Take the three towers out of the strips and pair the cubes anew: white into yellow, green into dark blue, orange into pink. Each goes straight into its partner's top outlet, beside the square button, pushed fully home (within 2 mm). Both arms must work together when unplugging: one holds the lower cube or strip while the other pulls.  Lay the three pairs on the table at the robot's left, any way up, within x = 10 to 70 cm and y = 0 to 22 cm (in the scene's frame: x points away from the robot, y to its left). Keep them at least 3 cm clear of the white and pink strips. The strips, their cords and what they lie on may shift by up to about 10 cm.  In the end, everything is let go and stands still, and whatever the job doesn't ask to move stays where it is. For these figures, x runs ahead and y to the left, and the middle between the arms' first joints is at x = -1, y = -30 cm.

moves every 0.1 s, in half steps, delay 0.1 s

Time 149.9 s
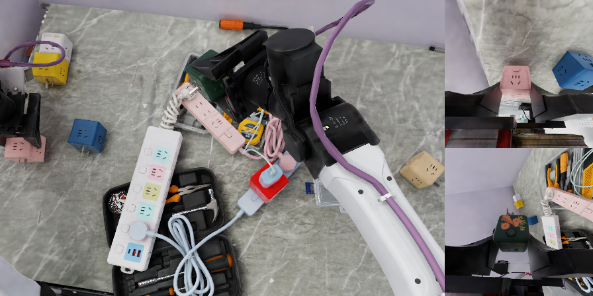C572 R490627324444552565535586462058 L386683313497600502600503503060

R492586501479510495490 L491510493
R490580502481508497490 L492512489
R492582501483508497490 L492514489
R492580503483508497490 L492512491
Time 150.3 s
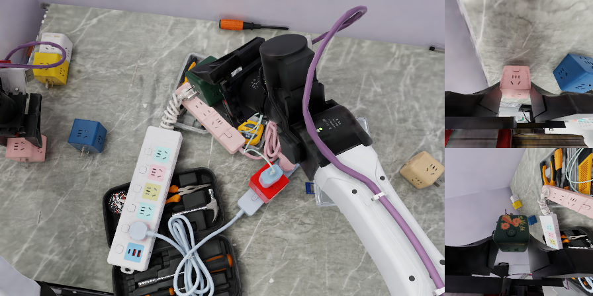C572 R489631323446555564534583457058 L386685314497600503600503503060

R495568507487508496490 L492508491
R493556509489506498490 L492504491
R495554509491504497490 L492502489
R495554509491504495490 L492500489
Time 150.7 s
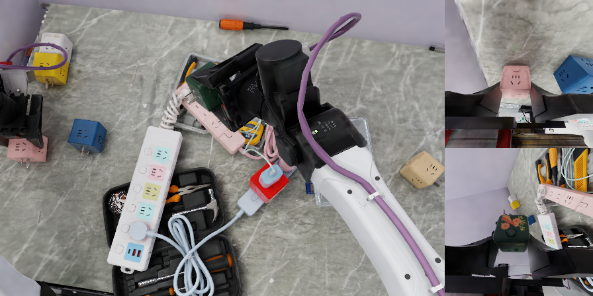C572 R489633322447557563534582454058 L386686314497600503600503503060

R495554509491504495490 L492500489
R495556509491504495490 L492500489
R497552507491504497490 L496500490
R499538504493502497490 L499500492
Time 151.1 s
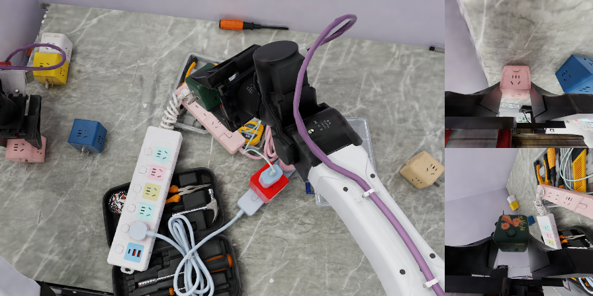C572 R488637323448558562534581452058 L385686313496600503600504502060

R500516502 L503500493
R500492502 L503500493
R500484502 L503500495
R500486500
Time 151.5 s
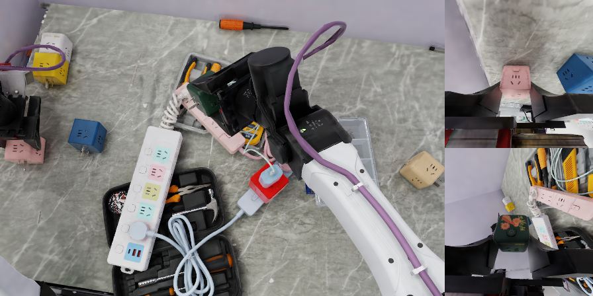C572 R488642323450561561535579449058 L385686313496600502600504502060

R500486500
R500486500
R500486500
R500486500
R500486500
R500488500
R500488500
R500488500
R500488500
R500488500
R500490500
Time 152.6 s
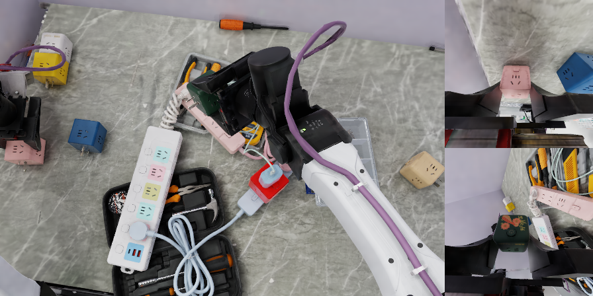C572 R488642324449561561535579450058 L385686312497600501600503502060

R500492498
R500494498
R500494498
R500494498
R500494498
R500496498
R500496498
L500500500502500500517
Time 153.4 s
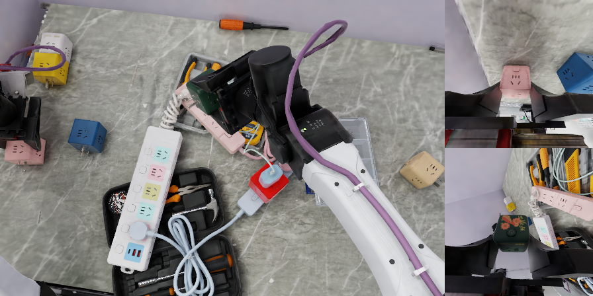C572 R488641324449560561534580450058 L385686312497600501600503502060

L500500500502500500517
L500500500502502500515
hold
hold
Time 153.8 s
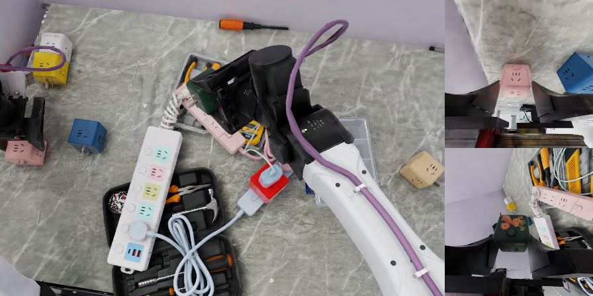C572 R488640324449560562534580450058 L385686312497600501600503502076

L499498504
L499496504
L499472504
L499446504
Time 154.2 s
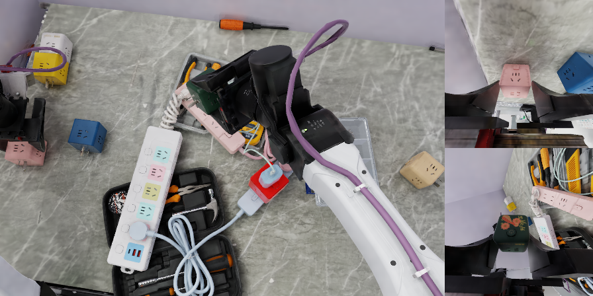C572 R488640324449560562534580450058 L385686312497600501600503502076

L508414501506502501500
L516382501510502500500
L531388501520502501500
L542406497524504500500
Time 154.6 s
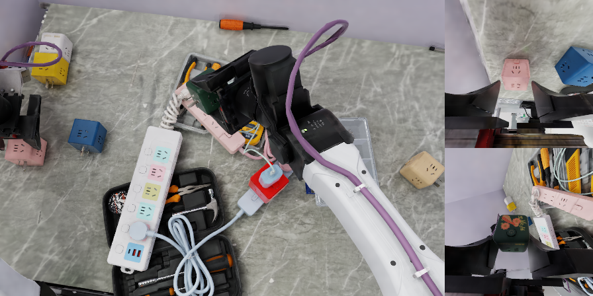C572 R488640324449560562534580450058 L385679312496600502600504501076

L560438494530504499500
L571470488532504497500
L566490495534502495500
L556490509539502494500
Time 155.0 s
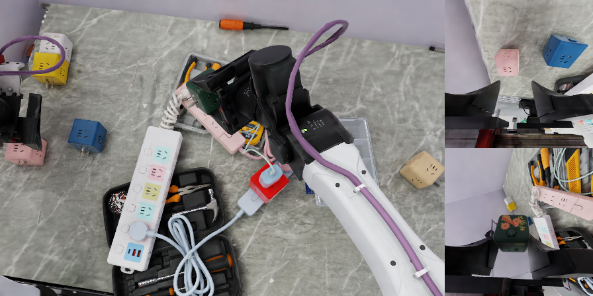C572 R488640324449560562534580450058 L392671308495599511600505498076

L548488523544500495500
L549490525548500494500
L547490525548500494500
L545490527548500494500
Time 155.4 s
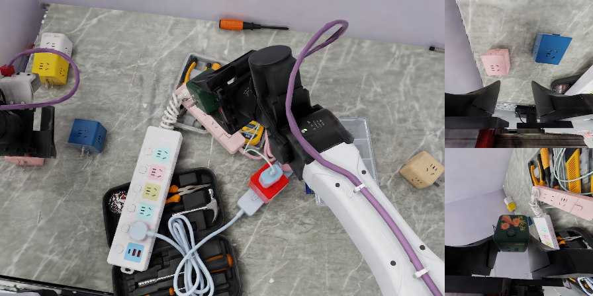C572 R488640324449560562534580450058 L400672305497596527600504496076

L540490532549500492500
L538490532549500492500
L536492533549502492512
L534488533551502492512
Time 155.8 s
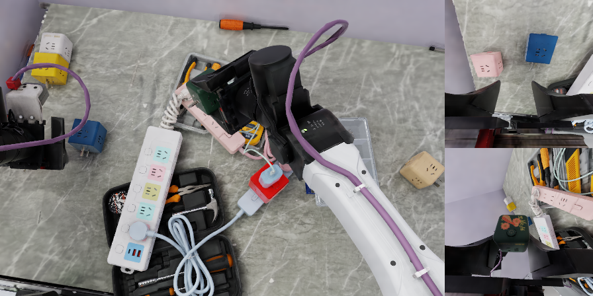C572 R488640324449560562534580450058 L406674303499591542600504495077

L532486535551502492509
L532484535551502492500
L532480537553504491500
L530478538553504491500
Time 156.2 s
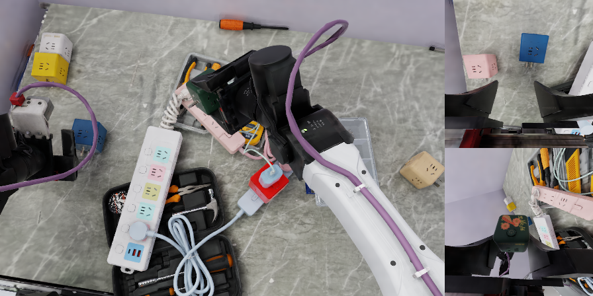C572 R488640324449560562534580450058 L409676302500583555600503495087

L528474536553504491500
L528468536551504492500
L528464534551506492500
L527462532551506492500
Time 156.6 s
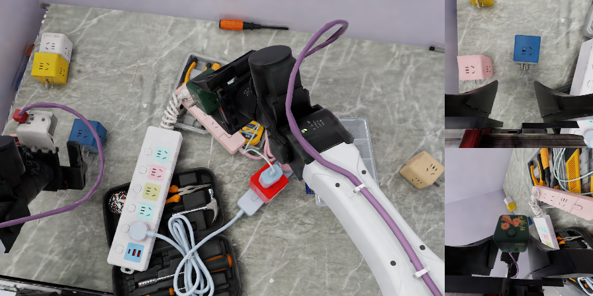C572 R488640324449560562534580450058 L413678301503571571600502494087

L527462530549506492500
L523462531543506493500
L523460529541506493500
L523458527543506493500
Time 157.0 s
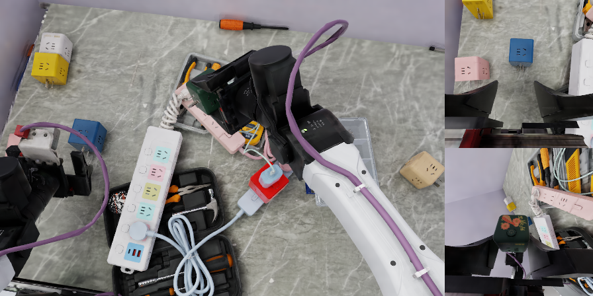C572 R488640324449560562534580450058 L415679301505559580600502492087

L522460523535506492500
L518460523529504493500
L513458528523504494500
L512464526519504495500
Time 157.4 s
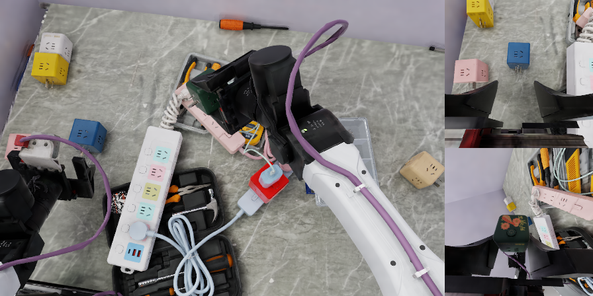C572 R488640324449560562534580450058 L416678301507551586600502491087

L511472520515504495500
L511476516511502494500
L508482513509502494500
L506488509506502497500
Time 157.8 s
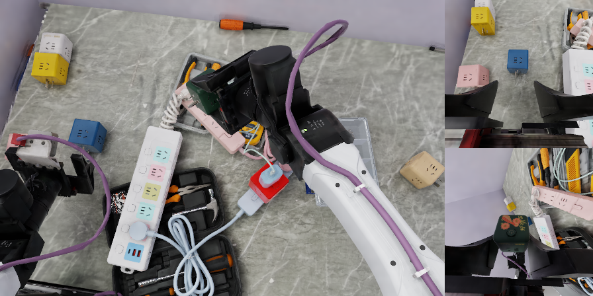C572 R488640324449560562534580450058 L417675303508546588599502490087

L503492506
hold
hold
hold
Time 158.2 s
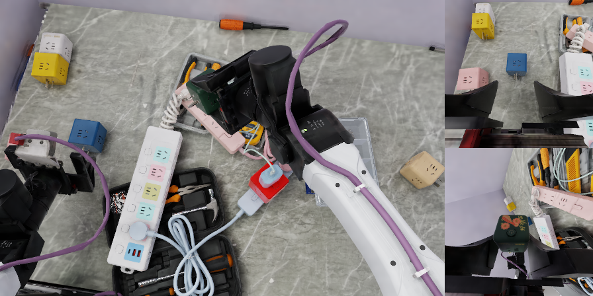C572 R488640324449560562534580450058 L418673304509544589599501489087

hold
L500516512500502500500
L502530526500504498500
L502540540502506498500
L503534546506506499500
L504512552514506500500
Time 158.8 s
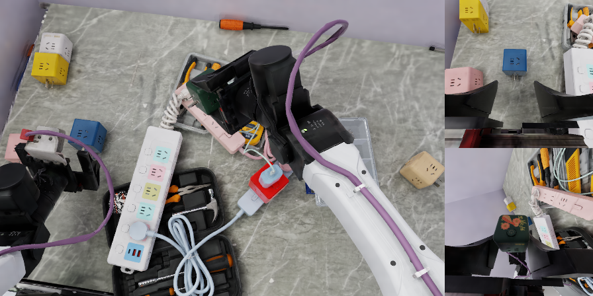C572 R488640324449560562534580450058 L419681306512549587599499487087

L503496558518504501500
L502488561518502501500
L502482564516502501500
L501478567516500501500
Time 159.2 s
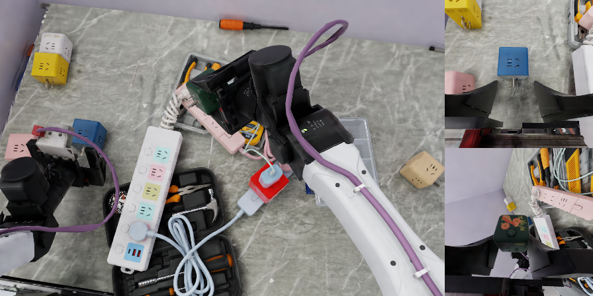C572 R488640324449560562534580450058 L419688311514549586599498486087

L504480564516500501500
L502482548512500502500
L499482533511498502500
L494476525511498502460
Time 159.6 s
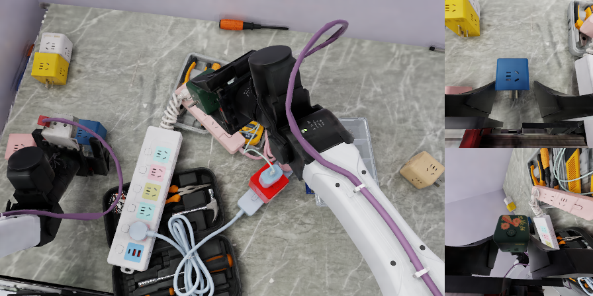C572 R488640324449560562534580450058 L421689317515546587599498484087

L494474523511498502460
L493478521508498501467
L493480519506498501485
L495480519506498501484
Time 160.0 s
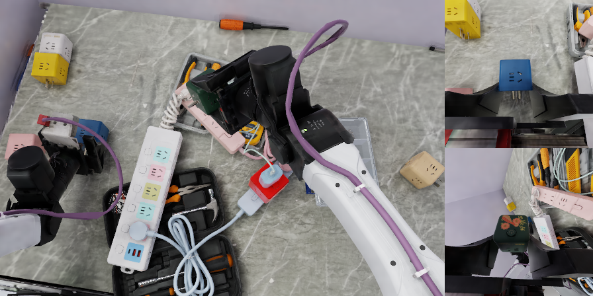C572 R488640324449560562534580450058 L421688317515545588599498484060

L496484515506498501484
L497474505
L496464499
L495454497
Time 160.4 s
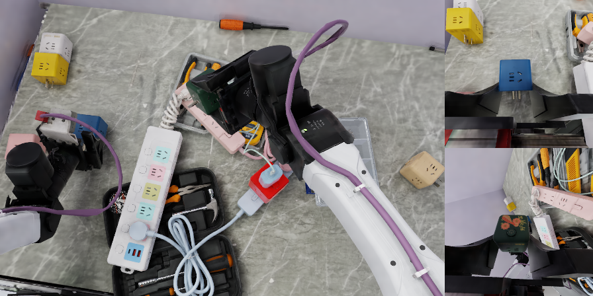C572 R488640324449560562534580450058 L420686319514544589599499485060

L498448498
L497458496
L499476492
L498486490494500501490
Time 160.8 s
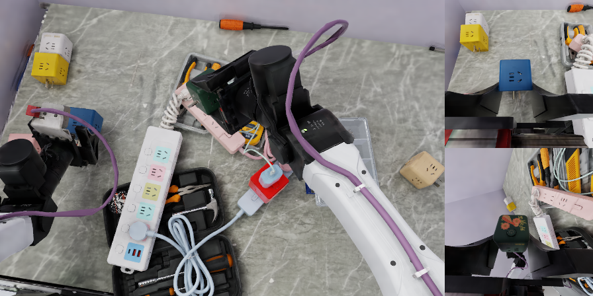C572 R488640324449560562534580450058 L420678320514540590599500485060

L500484490
L499480492
L499474494
L499478496
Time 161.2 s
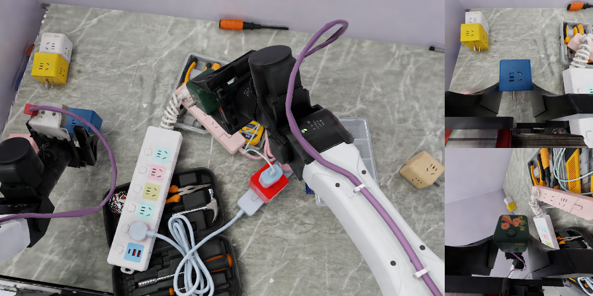C572 R488640324449560562534580450058 L420676319514542589599499485060

L500484498
L500492498
L500494498
L500492498
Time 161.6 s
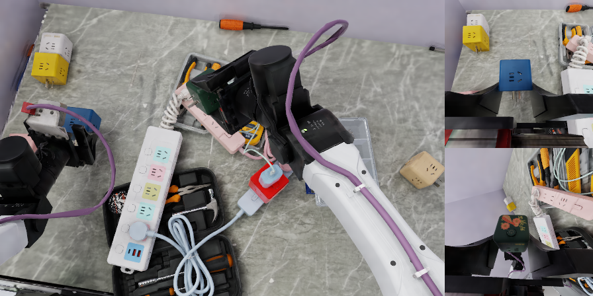C572 R488640324449560562534580450058 L420675319514543589599499485060

L500492498
L498490500
L498490502
L498494502
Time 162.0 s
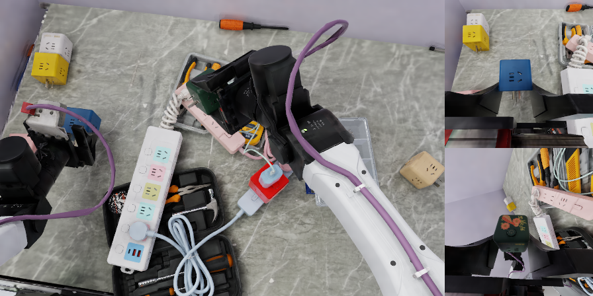C572 R488640324449560562534580450058 L420675319514543589599499485060

hold
hold
hold
L512492496501504506490
L521484493504508513490
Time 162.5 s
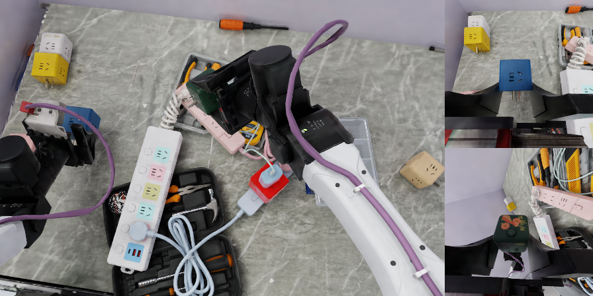C572 R488640324449560562534580450058 L420674319514543589599499485060

L539466488510516525490
L552454485516522534490
L552458481514522538490
L542468481512520537490
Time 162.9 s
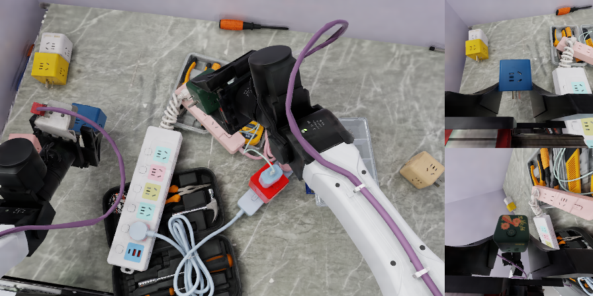C572 R488640324449560562534580450058 L427667318518538591597510477060

L530482483507516533490
L524488484505512532490
L530482483507514533490
L538472482510518535490
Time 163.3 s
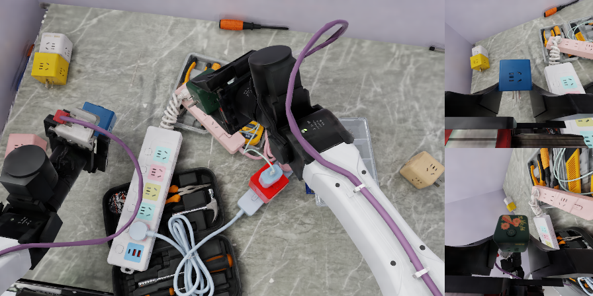C572 R488640324449560562534580450058 L434662315522535591591525468060

L536466486511516533490
L531466489511514529490
L530468487511514529490
L536470482511516533490
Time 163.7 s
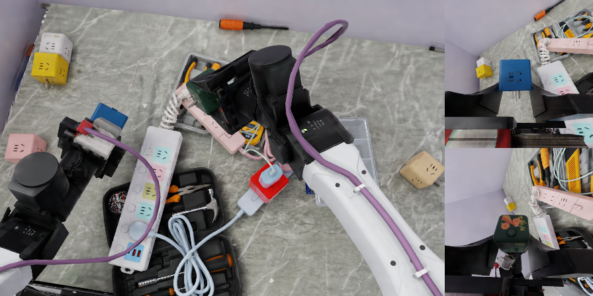C572 R488640324449560562534580450058 L440657313526533591584538462060

L536470482511516531490
L532470485511514529490
L530468483511514531490
L533468480511516533490
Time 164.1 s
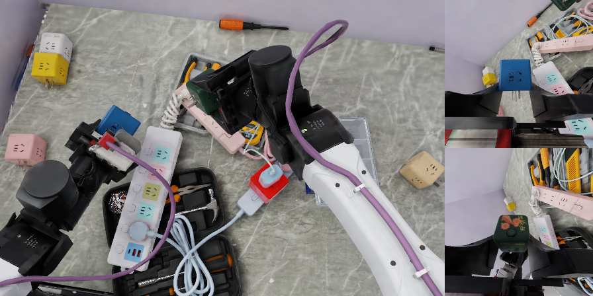C572 R488640324449560562534580450058 L447652310531531590575550457060

L535468478511516533490
L531468479511514531490
L529470479511514531490
L529472477511514531490
